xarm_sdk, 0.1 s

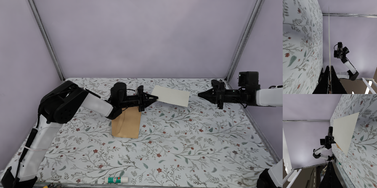R 365 -254 184, 30 93 -20, -7 -19 -98, 0. L 413 -58 117, 20 -98 -3, 4 -3 100, 2. Camera -175 -7 646, 76 2 -65, 2 -100 -2
right.set_servo_cartesian([364.5, -253.9, 183.8, -101.5, 0.3, -17.9])
right.set_gripper_position(0)
left.set_servo_cartesian([413.3, -57.5, 117.2, 92.0, 1.9, 11.6])
left.set_gripper_position(23)

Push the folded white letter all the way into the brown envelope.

right.set_servo_cartesian([365.9, -255.8, 177.0, -102.1, 1.3, -18.4])
left.set_servo_cartesian([414.0, -56.0, 125.6, 91.0, 1.4, 11.6])
left.set_gripper_position(11)
